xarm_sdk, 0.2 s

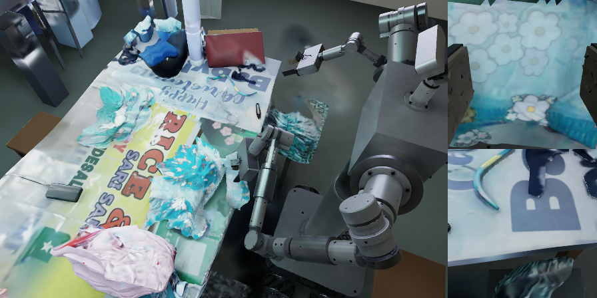R 368 -446 185, 79 -1 -62, -2 -100 0, 78. L 406 116 59, 29 14 -95, 43 -90 0, 49. Camera 207 722 1176, 22 -52 -83, -92 -38 0
right.set_servo_cartesian([368.1, -446.4, 185.4, 179.8, -51.7, -0.7])
right.set_gripper_position(848)
left.set_servo_cartesian([405.9, 115.6, 58.9, 180.0, -18.8, 25.4])
left.set_gripper_position(532)

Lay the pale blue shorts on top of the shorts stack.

right.set_servo_cartesian([368.2, -446.3, 185.7, 179.8, -51.8, -0.8])
left.set_servo_cartesian([409.8, 114.7, 47.1, 180.2, -17.8, 25.2])
left.set_gripper_position(510)
